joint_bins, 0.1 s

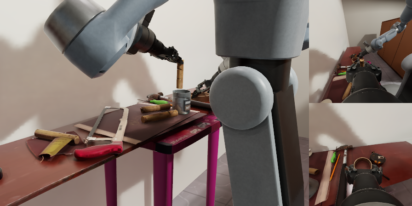R joints -95 45 23 119 56 -15 39, 369 -360 15, 72 -17 -67, -23 -97 1, 88. L joints 33 -48 22 -112 -26 19 45, 315 -114 188, -5 -91 -40, -99 8 -7, 22. Camera -256 751 296, 60 -76 -24, -79 -62 0

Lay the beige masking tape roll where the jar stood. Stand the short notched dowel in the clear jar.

129 128 127 127 127 129 128 114 129 127 128 128 127 129 126 0
